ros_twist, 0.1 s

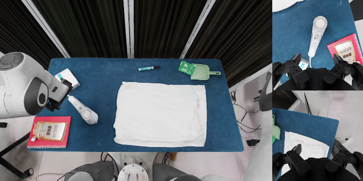R 350 -495 305, 0 0 -100, -97 -24 0, 85. L 393 339 201, 1 0 -100, -92 38 0, 84. Camera 189 -5 858, 38 1 -93, 5 -100 1

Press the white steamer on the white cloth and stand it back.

right_twist: {linear: {x: 0.000, y: 0.000, z: 0.000}, angular: {x: 0.00, y: 0.00, z: 0.00}}
right_gripper: {position: 0.085}
left_twist: {linear: {x: -0.013, y: -0.069, z: -0.131}, angular: {x: -0.01, y: 0.02, z: -0.65}}
left_gripper: {position: 0.064}
